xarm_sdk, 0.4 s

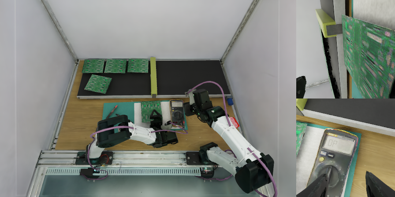R 259 -215 159, 60 17 -78, 27 -96 0, 41. L 225 -29 73, 94 9 -33, -33 0 -94, 88. Camera -164 7 950, 51 0 -86, 0 -100 0
right.set_servo_cartesian([258.8, -215.2, 158.6, -179.9, -38.9, 15.9])
right.set_gripper_position(392)
left.set_servo_cartesian([224.6, -29.1, 72.7, -109.3, 1.8, -85.1])
left.set_gripper_position(843)

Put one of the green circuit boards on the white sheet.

right.set_servo_cartesian([259.0, -215.1, 158.8, -179.9, -39.0, 15.8])
right.set_gripper_position(385)
left.set_servo_cartesian([210.2, -21.8, 70.8, -109.3, 4.9, -84.9])
left.set_gripper_position(848)
